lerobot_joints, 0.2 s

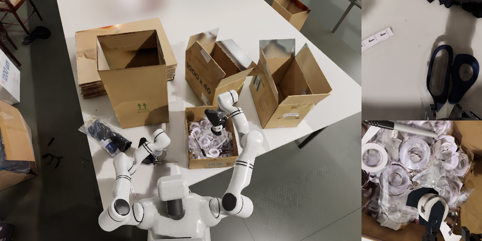R joints 82 66 -126 -38 -98 -91 79, 515 -283 220, 27 -8 -96, 85 48 20, 44. L joints -70 -110 107 69 137 112 -312, 354 117 37, 4 17 -98, 98 -20 0, 37. Camera -148 -7 1297, 52 -4 -85, -7 -100 0
{"right_j1.pos": 82.1, "right_j2.pos": 65.6, "right_j3.pos": -126.1, "right_j4.pos": -38.4, "right_j5.pos": -97.6, "right_j6.pos": -90.6, "right_j7.pos": 78.6, "right_grip.pos": 71, "left_j1.pos": -70.3, "left_j2.pos": -109.9, "left_j3.pos": 107.5, "left_j4.pos": 69.1, "left_j5.pos": 136.5, "left_j6.pos": 112.1, "left_j7.pos": -312.2, "left_grip.pos": 60}

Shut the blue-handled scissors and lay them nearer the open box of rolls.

{"right_j1.pos": 82.1, "right_j2.pos": 65.6, "right_j3.pos": -126.1, "right_j4.pos": -38.4, "right_j5.pos": -97.6, "right_j6.pos": -90.6, "right_j7.pos": 78.6, "right_grip.pos": 72, "left_j1.pos": -70.7, "left_j2.pos": -111.1, "left_j3.pos": 111.0, "left_j4.pos": 67.1, "left_j5.pos": 136.1, "left_j6.pos": 108.1, "left_j7.pos": -312.1, "left_grip.pos": 25}
